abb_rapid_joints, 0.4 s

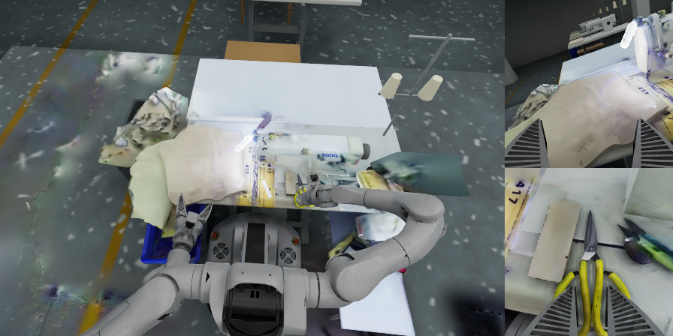R joints 35 -62 -151 -125 125 -14 -39, 492 -224 19, 41 8 -91, 19 -98 0, 39. L joints 168 45 -24 -166 -26 20 35, 364 261 177, 93 0 -36, -11 -95 -30, 118. Camera -124 14 1257, 52 2 -85, 6 -100 2
T_ROB_R: MoveAbsJ [35.0,-61.6,-151.0,-125.5,125.0,-13.8,-38.8], vmax, fine, tool0;
T_ROB_R: g_MoveTo 38.8;
T_ROB_L: MoveAbsJ [168.2,45.0,-23.9,-165.9,-26.2,19.8,35.2], vmax, fine, tool0;
T_ROB_L: g_MoveTo 118.5;

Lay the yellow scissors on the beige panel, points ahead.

T_ROB_R: MoveAbsJ [35.0,-61.5,-151.1,-125.2,124.5,-14.0,-38.2], vmax, fine, tool0;
T_ROB_R: g_MoveTo 13.6;
